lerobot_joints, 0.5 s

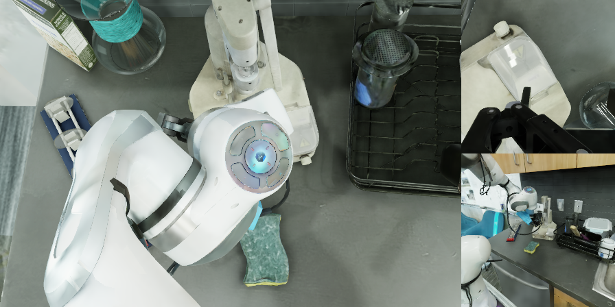R joints 45 11 -34 -130 58 157 -25, 606 127 117, 38 33 -87, 16 90 41, 82. Camera 323 -10 888, 31 11 -95, 3 -99 -10
{"j1.pos": 45.4, "j2.pos": 11.2, "j3.pos": -34.4, "j4.pos": -129.8, "j5.pos": 58.4, "j6.pos": 157.2, "j7.pos": -24.9, "grip.pos": 92}

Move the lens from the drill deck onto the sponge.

{"j1.pos": 39.4, "j2.pos": 11.4, "j3.pos": -29.8, "j4.pos": -129.9, "j5.pos": 82.4, "j6.pos": 167.0, "j7.pos": -74.6, "grip.pos": 92}
